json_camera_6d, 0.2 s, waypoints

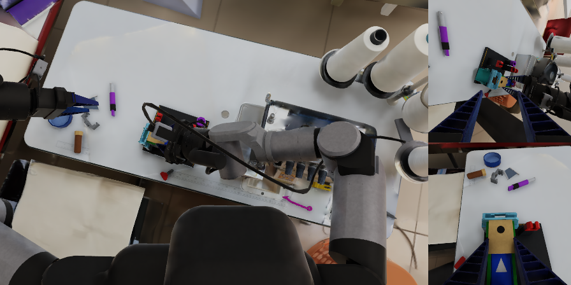R -153 -14 1068, -70 -12 70, 32 -93 16, 39. L -324 -95 966, 73 -5 68, 65 -23 -72, 58. Camera 1159, 0 -18 -98
{"right": {"position": [-0.153, -0.014, 1.068], "rotation": [-0.635, -0.339, -0.695, 0.322, -0.933, 0.161], "gripper": 0.039}, "left": {"position": [-0.324, -0.095, 0.966], "rotation": [-0.197, -0.971, 0.134, 0.652, -0.232, -0.721], "gripper": 0.058}}

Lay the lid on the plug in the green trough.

{"right": {"position": [-0.153, -0.014, 1.069], "rotation": [-0.635, -0.339, -0.695, 0.322, -0.933, 0.161], "gripper": 0.051}, "left": {"position": [-0.329, -0.091, 0.977], "rotation": [-0.278, -0.940, 0.197, 0.634, -0.334, -0.697], "gripper": 0.072}}
